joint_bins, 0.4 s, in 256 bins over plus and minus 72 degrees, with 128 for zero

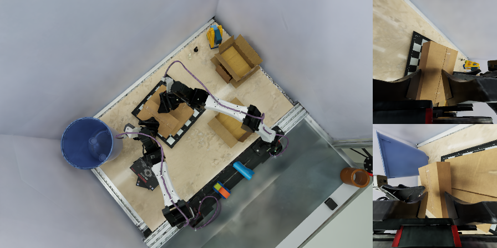R joints 26 132 123 -28 -22 44, 511 42 190, 50 66 -56, 11 -69 -72, 49. L joints -16 106 84 -16 -2 -51, 495 138 176, 76 -19 -62, 30 -75 59, 56. Camera 276 84 1353, 8 -7 -99, -66 -75 0

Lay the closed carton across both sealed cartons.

127 127 121 136 133 130 142 130 131 126 132 128 131 162
